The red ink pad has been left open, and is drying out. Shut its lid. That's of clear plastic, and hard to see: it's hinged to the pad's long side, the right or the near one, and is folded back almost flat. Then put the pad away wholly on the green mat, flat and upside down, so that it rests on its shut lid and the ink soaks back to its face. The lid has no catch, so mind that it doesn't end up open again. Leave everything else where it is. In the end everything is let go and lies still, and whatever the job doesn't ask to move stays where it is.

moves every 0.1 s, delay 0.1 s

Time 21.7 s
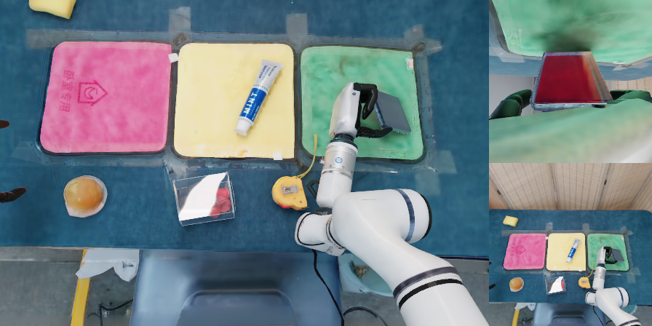C574 R572695334580555523473499596085e545624267 L406661296551572548493448585101e380595216

R479527493494499516490
R485525495495499514490
R491517497496500510490
R495514497497500507490e512502501
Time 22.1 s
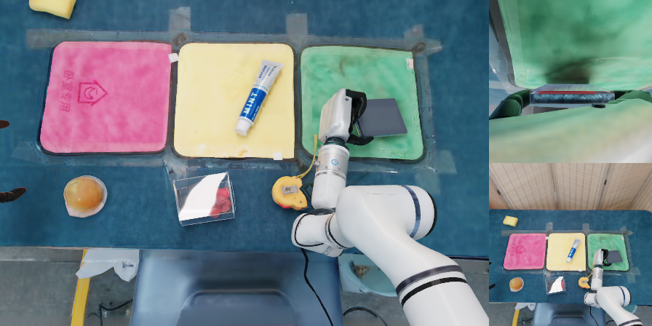C574 R565704332567571520473499596086e547623268 L406661296551572548493448585101e380595216

R496514498497500506490e513504499
R498514498497500506490
R499511499498500505490
R499509499499500503490
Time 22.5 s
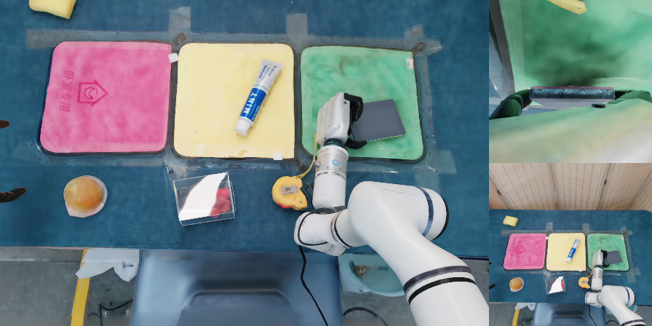C574 R564709331561577518472499596086e550623268 L406661296551572548493448585101e380595216

R499508499499500503490
R499509499498500503490
R500509499498500503490
R500507499
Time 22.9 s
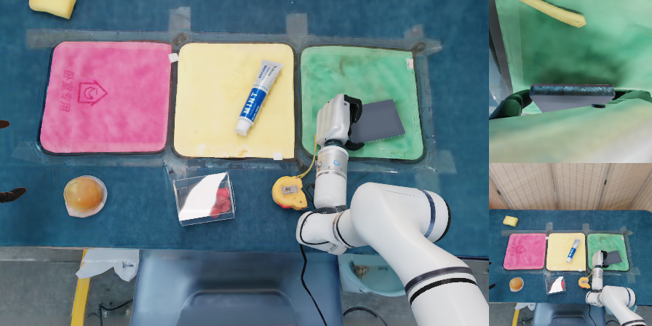C574 R563712331557580517473499596085e551624268 L406661296551572548493448585101e380595216

R500504499
R500503499e506501499
R500502499e506501500
hold
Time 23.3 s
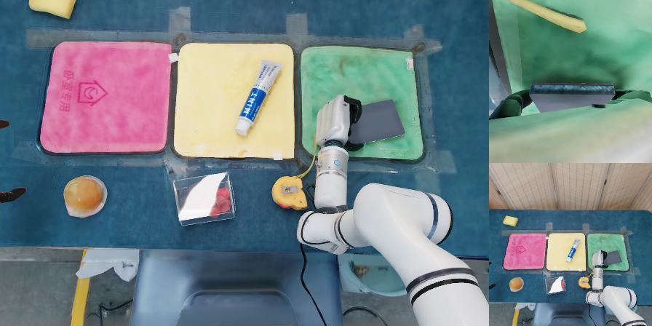C574 R563713331557580517473500596085e552625267 L406661296551572548493448585101e380595216

hold
hold
R500500499500500501521
R500499500500500501521
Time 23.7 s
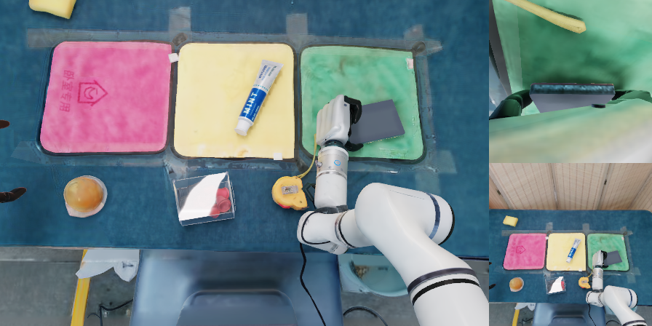C574 R563713331557581516473499596086e552624268 L406661296551572548493448585101e380595216

R500493500500500500509
R500486501
R499475501
R499468500
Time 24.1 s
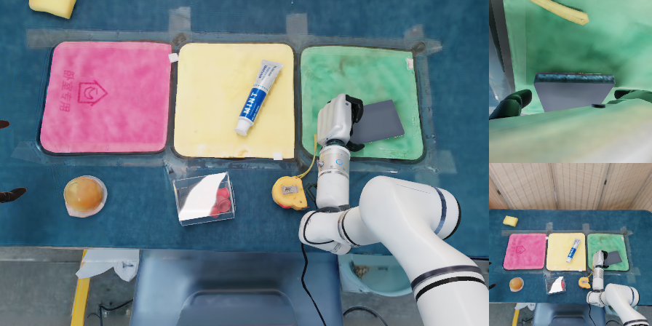C574 R563708330557581516473500596093e553619270 L406661296551572548493448585101e380595216

R493459494
R488453487
R483450484e501465510
R482450483e500467508
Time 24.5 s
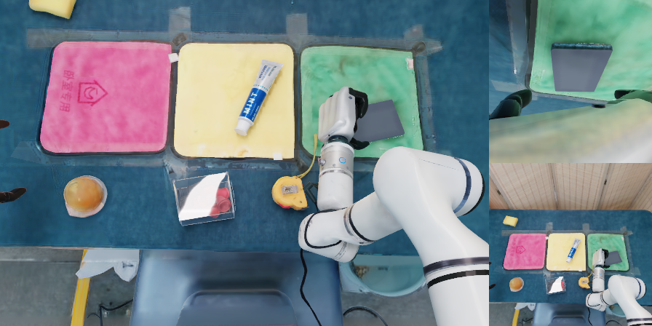C574 R559690325557580516473501596093e553607275 L406661296551572548493448585101e380595216

R488470490
R496490498
hold
hold
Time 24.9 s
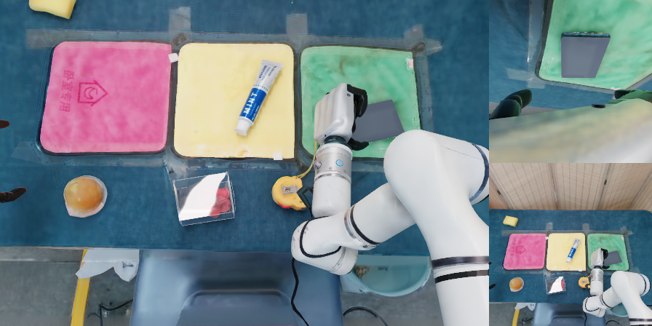C574 R556683323557581516473500596093e553601276 L406661296551572548493448585101e380595216

hold
hold
hold
hold
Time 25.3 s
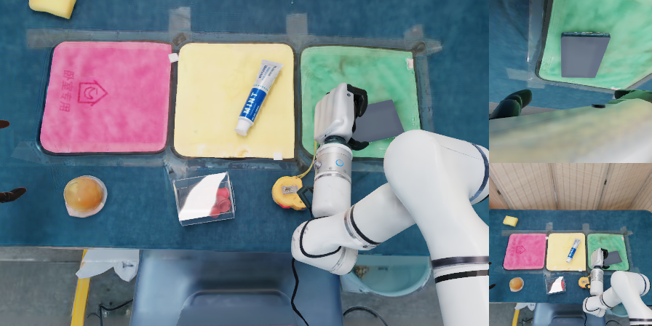C574 R556683323557581516473499596093e553601276 L406661296551572548493448585101e380595216

hold
hold
hold
hold
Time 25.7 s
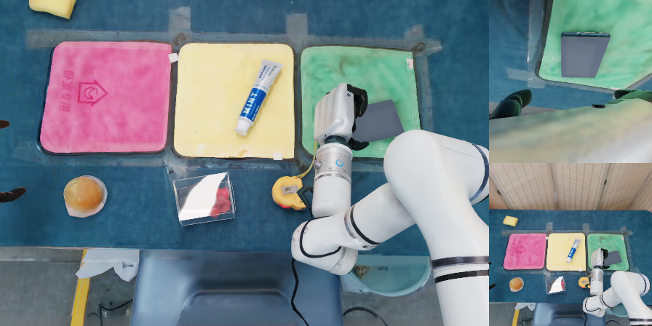C574 R556683323557581516473499596093e553601276 L406661296551572548493448585101e380595216

hold
hold
hold
hold
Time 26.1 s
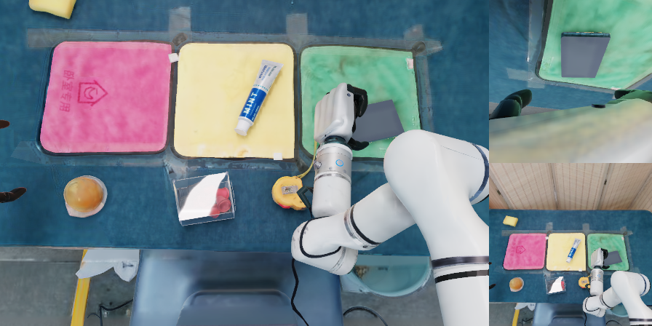C574 R556683323557581516473499596093e553601276 L406661296551572548493448585101e380595216

done
